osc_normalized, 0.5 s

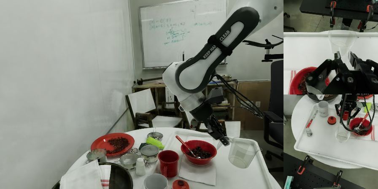R 445 -47 192, -59 -12 -80, -16 99 -3, 24. Camera 383 560 520, 55 -80 -24, -83 -55 -7

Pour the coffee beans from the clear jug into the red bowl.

[-0.233, -0.097, -0.263, 0.011, 0.219, -0.305, 0.99]
